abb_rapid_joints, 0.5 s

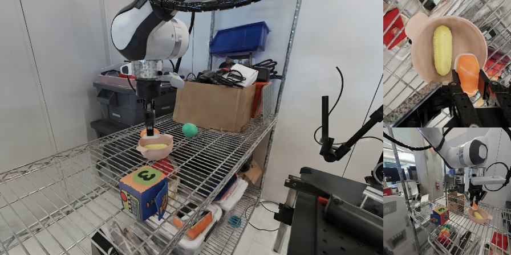R joints 1 65 -10 -55 10 120 -54, 782 -65 106, 0 -1 -100, -70 71 -1, 28. Camera 354 333 345, 52 -77 -37, -82 -57 4
MoveAbsJ [0.9,65.4,-9.9,-55.4,10.2,120.3,-53.7], vmax, fine, tool0;
g_MoveTo 28.0;

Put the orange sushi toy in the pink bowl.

MoveAbsJ [0.2,69.0,-9.9,-54.1,10.5,121.8,-54.2], vmax, fine, tool0;
g_MoveTo 0.6;
